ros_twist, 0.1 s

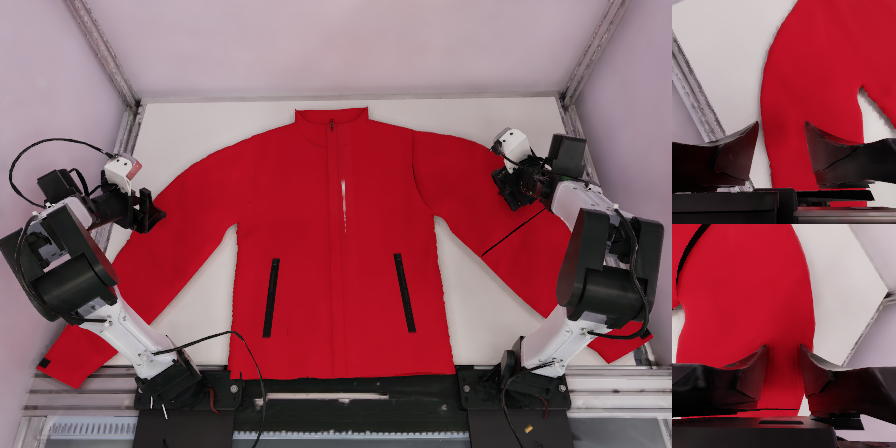R 418 -358 81, 69 27 -67, 59 -76 29, 45. L 383 444 67, 71 -43 -55, -50 -86 2, 67. Camera -170 -1 954, 49 3 -87, 0 -100 -3

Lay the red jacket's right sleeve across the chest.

right_twist: {linear: {x: -0.001, y: -0.005, z: 0.002}, angular: {x: 0.00, y: 0.00, z: 0.00}}
right_gripper: {position: 0.000}
left_twist: {linear: {x: 0.000, y: 0.000, z: 0.000}, angular: {x: 0.00, y: 0.00, z: 0.00}}
left_gripper: {position: 0.068}
